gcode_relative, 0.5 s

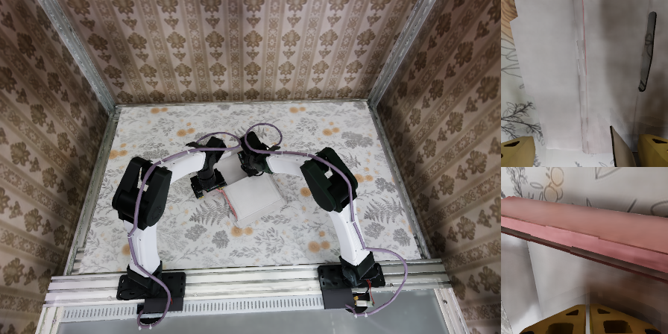R 438 9 14, 51 28 -81, -74 -34 -58, 0. L 312 137 17, 1 -2 -100, 42 -91 2, 56. Camera -146 25 935, 52 -3 -86, -5 -100 1

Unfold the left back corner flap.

T1 G91 G1 X-0.1 Y0.0 Z0.0
T2 G91 G1 X-9.9 Y0.3 Z0.3 A-0.2 B-0.1 C0.0 S56.1
